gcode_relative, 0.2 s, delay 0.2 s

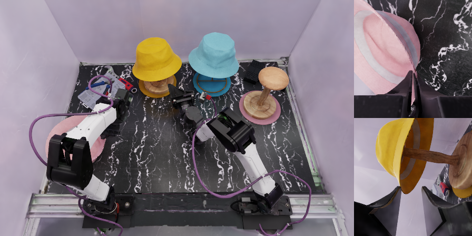R 476 56 136, 96 23 18, 19 -4 -98, 34. L 257 338 107, 17 56 -81, 13 -83 -54, 1. Camera -156 16 958, 50 2 -86, 0 -100 -2

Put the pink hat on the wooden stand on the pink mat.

T1 G91 G1 X0.0 Y0.0 Z0.0 A0.0 B0.0 C0.0 S34.1
T2 G91 G1 X1.7 Y-0.7 Z16.1 A0.0 B-0.3 C0.0 S0.0
